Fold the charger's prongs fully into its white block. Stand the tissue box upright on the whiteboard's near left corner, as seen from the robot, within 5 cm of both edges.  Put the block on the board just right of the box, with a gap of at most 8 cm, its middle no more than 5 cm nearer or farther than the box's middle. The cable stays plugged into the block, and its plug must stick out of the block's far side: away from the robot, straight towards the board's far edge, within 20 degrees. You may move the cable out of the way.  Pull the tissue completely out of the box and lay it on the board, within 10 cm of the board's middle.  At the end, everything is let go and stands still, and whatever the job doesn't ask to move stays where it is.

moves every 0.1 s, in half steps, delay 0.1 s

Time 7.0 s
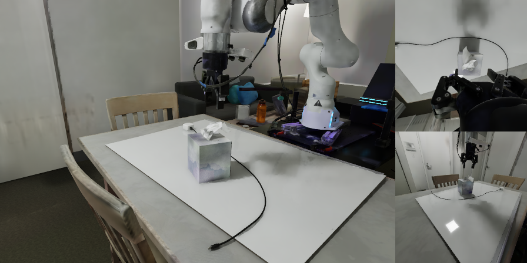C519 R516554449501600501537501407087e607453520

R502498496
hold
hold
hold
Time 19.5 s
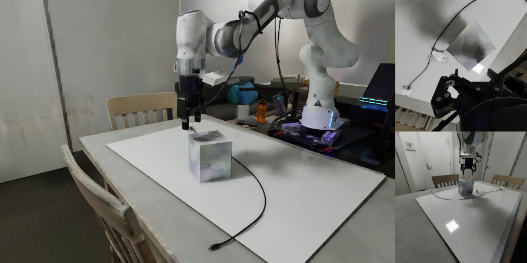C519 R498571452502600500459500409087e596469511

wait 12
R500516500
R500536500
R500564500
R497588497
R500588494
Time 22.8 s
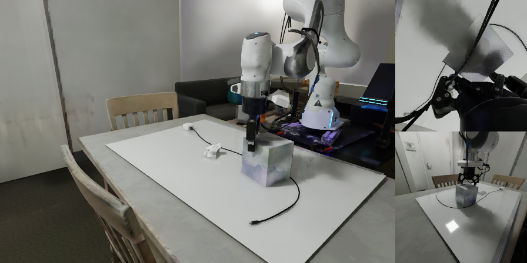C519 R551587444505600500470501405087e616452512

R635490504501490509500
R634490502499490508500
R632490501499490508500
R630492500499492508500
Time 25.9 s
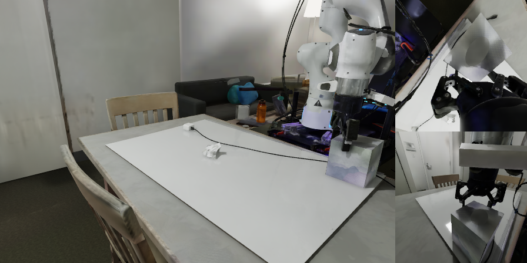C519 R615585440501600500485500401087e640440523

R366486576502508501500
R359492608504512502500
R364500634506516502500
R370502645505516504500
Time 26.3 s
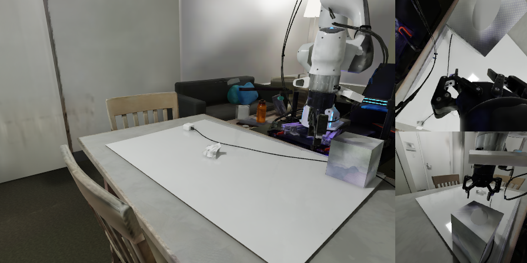C519 R596583450500600500477500403087e637439526

R372502646503516503500
R373502644501516503500
R371502643500516504500
R369502643500516504500
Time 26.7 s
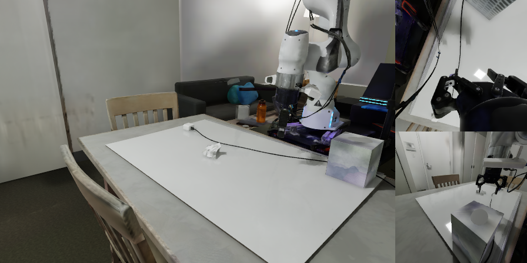C519 R576584471498600502466502406087e634438533

R369504643502516505500
R368506640502516505500
R366508639502516505500
R362512639503518503500
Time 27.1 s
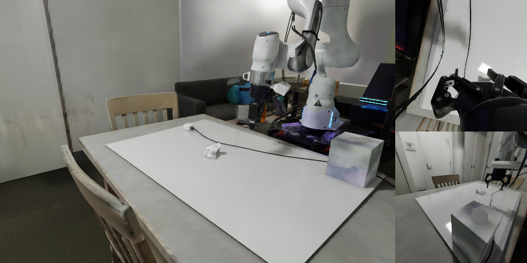C519 R558584493496600503455501411087e630438537

R355516639503518503500
R351518639505518504500
R349522639506518502500
R350524637504518502500
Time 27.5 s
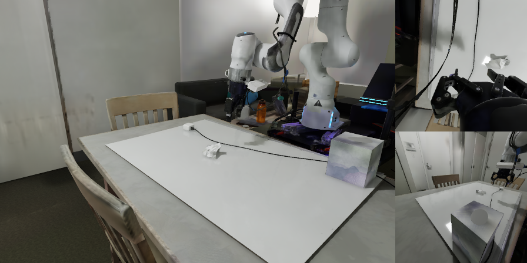C519 R539584514493600505445500417087e624440539

R347526638504518502500
R347526638504518502500
R350530637504516502500
R356532633503514499500
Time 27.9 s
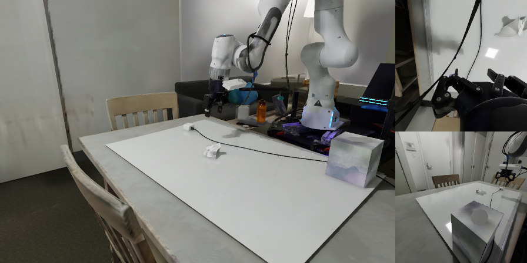C519 R516584538490599507434499425087e612445539

R366538624502508496500
R374542614500504494500
R389542595500500494500
R400542578498496495500
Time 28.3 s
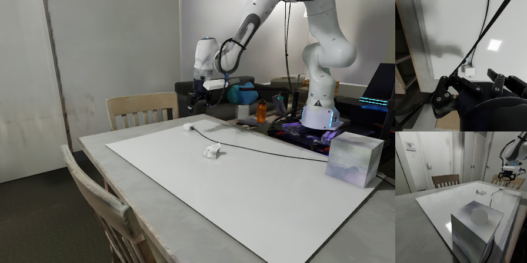C519 R501587555489599510430499429087e601451540

R431536545498496495500
R457528521496494494500
R475522503496494494500
R485516494494494493500
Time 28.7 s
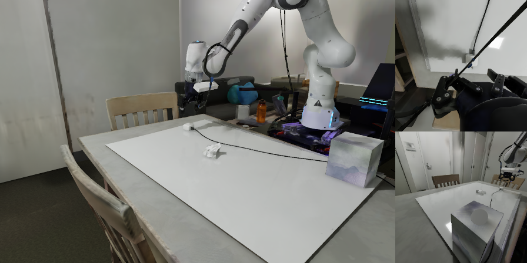C519 R492590563489599511430500429087e594457541

R489512495494496493500
R490512498495496496500
R490510502497496497500
R495510502
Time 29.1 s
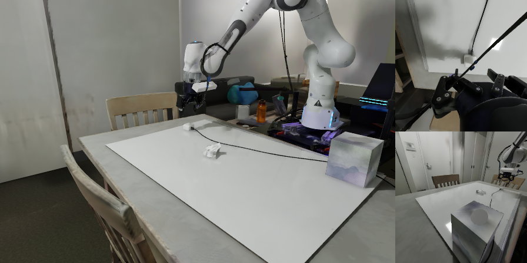C519 R491590562491599509431500428087e593458541

R497508501
hold
hold
hold
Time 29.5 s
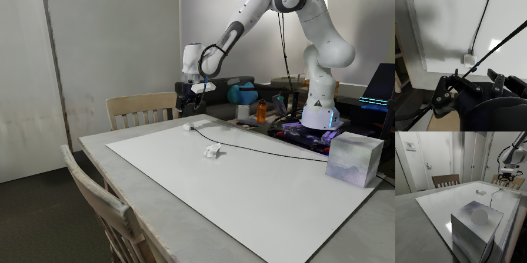C519 R490592563492599509432501427087e591460541

R503496499
R503496499
R503496499
R503496499
R503496499
R503496499
R503496499
R503496499
R503496499
R503496499
R504498500
R504498500
R504500500
R504500500
R504500500
R504516502500500500492
R502530501500498500492
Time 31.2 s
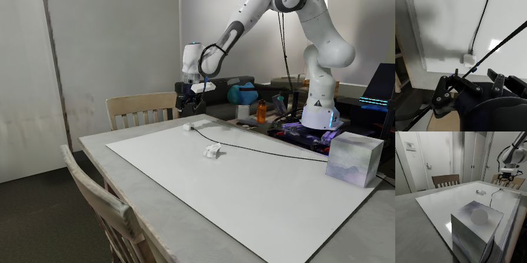C519 R491592562492599509431500427086e591460541

R497552501500496500493
R490572502
R485580505
R482582508
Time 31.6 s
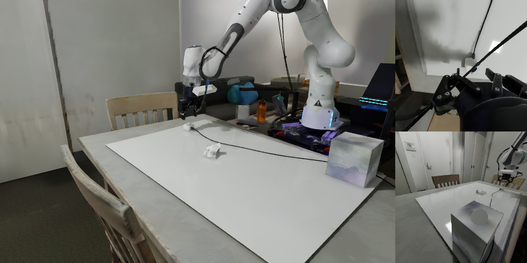C519 R493598562494599508432502427079e590462541

R477566508
R475550509500498506500
R471532507500498506500
R471520507500498506500
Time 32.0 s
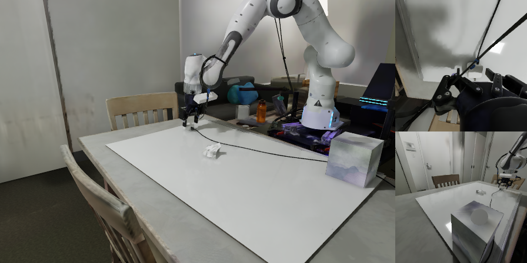C519 R494604562494599508432502427079e587465541

R472514506500498506500
R472514504500498506500
R474516504500498504500
R478516506
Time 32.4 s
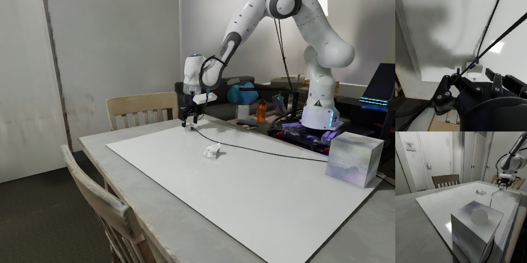C519 R492605562493599508432501427079e586466541

R485514505501498503460
R490508502501498503460
R496502500500500500460
R501498498500500500460
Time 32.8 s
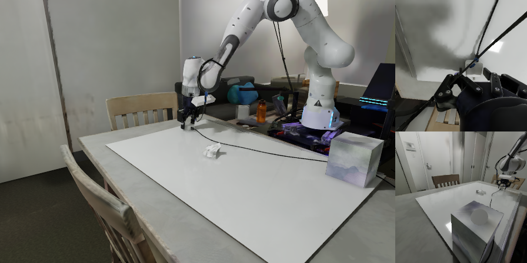C519 R490607563491599509433501426057e584468541

R503494499500500500460
R504494500500500500460
R504496500500500500460
R504496500500500500460
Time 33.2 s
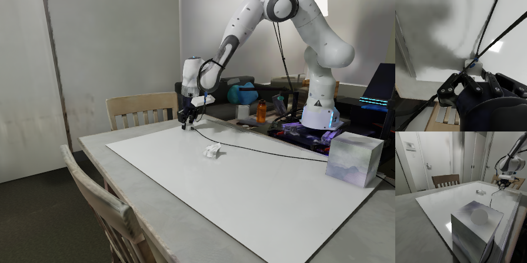C519 R490607563491599509433500426046e584468541

R504496500500500500460
R504496500
R504496500
R504496500
R504496500
R504496500
R504496500
R504496500
R504496500
R503498499
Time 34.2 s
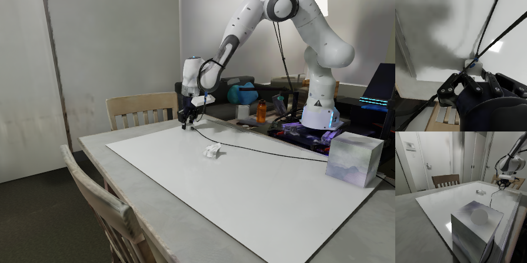C519 R490607563491599508433500426046e584468541

hold
hold
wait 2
R502486496496498494490
R504472495491496490490
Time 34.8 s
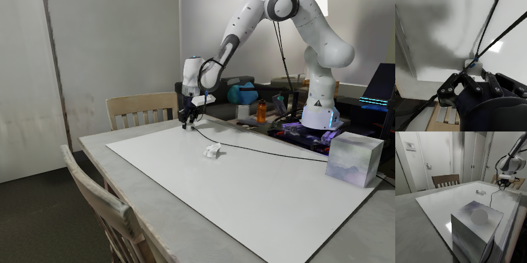C519 R490606563491599508433500426046e585467542

R518460477480484476490
R531452461467474465490
R548456438454456450490
R558466422444442442490
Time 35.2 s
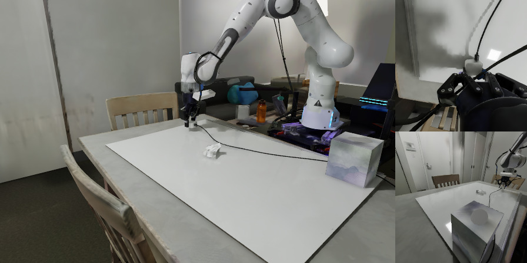C519 R495602558503600499440501420046e586465545

R565476412438434435490
R565488408436432434490
R561502406436430434490
R556512406437430433490
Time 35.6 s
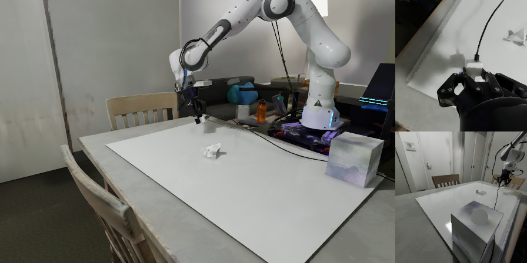C519 R509594545539589477470489405046e583469552

R543526423447440441490
R531534441454448448490
R514546478472466464490
R500554504486480477490
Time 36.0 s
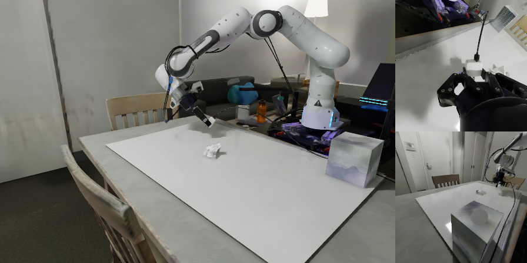C519 R519594530570565472494466406046e573487553

R494552526496490488490
R492542534503494493490
R495530537504496495490
R499522539506498496490
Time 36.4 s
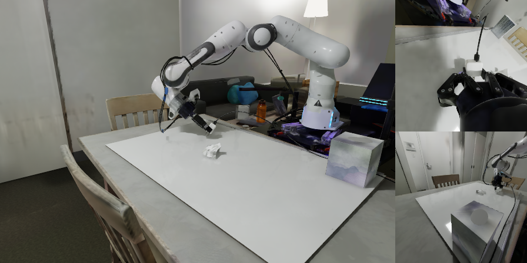C519 R519601530575560472498460408046e570499553

R502516542506498496490
R506516544507498494490
R506516544509502493490
R509516541514504493490
